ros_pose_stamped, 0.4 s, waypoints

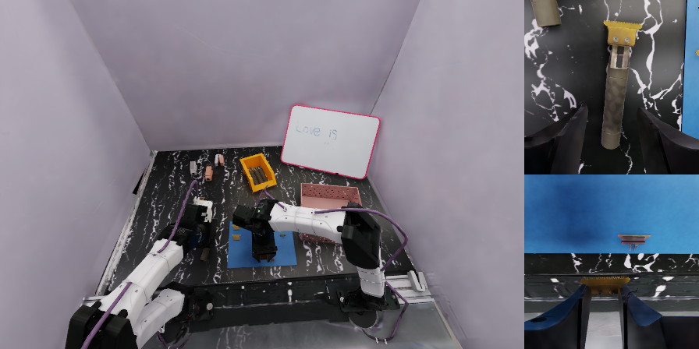R 135 40 63, 0 -2 -100, 4 -100 2, 25. L 211 257 60, 52 -3 -85, -10 -99 -3, 46. Camera -124 68 826, 64 -4 -76, -5 -100 1
right_pose: {position: {x: 0.1352, y: 0.0404, z: 0.0633}, orientation: {x: 1.000, y: 0.022, z: -0.002, w: 0.008}}
right_gripper: {position: 0.0251}
left_pose: {position: {x: 0.2108, y: 0.2569, z: 0.0596}, orientation: {x: -0.961, y: 0.051, z: -0.271, w: 0.001}}
left_gripper: {position: 0.0455}

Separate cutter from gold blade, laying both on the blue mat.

right_pose: {position: {x: 0.1394, y: 0.0784, z: 0.0416}, orientation: {x: 1.000, y: 0.004, z: 0.001, w: 0.006}}
right_gripper: {position: 0.0000}
left_pose: {position: {x: 0.2219, y: 0.2556, z: 0.0681}, orientation: {x: -0.949, y: 0.079, z: -0.305, w: -0.017}}
left_gripper: {position: 0.0456}
